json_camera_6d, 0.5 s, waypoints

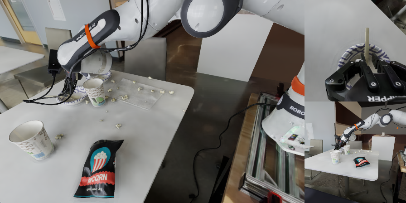R -416 -43 711, -59 65 47, -33 -73 60, 24. Camera 447, -3 -79 -62
{"arm": {"position": [-0.416, -0.043, 0.711], "rotation": [-0.735, -0.199, -0.649, -0.331, -0.729, 0.599], "gripper": 0.024}}

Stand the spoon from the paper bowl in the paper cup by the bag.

{"arm": {"position": [-0.429, -0.030, 0.723], "rotation": [-0.745, -0.199, -0.637, -0.308, -0.745, 0.592], "gripper": 0.024}}
